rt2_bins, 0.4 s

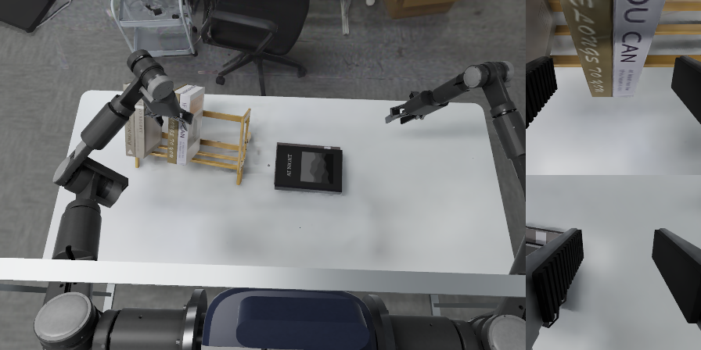R 655 -391 220, 16 22 -96, 9 -98 -20, 48. L 580 328 275, 5 0 -100, -15 -99 -1, 73. Camera 62 51 1269, 34 0 -94, 3 -100 1

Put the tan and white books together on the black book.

0 128 128 128 128 128 128 85 139 128 117 129 128 126 0
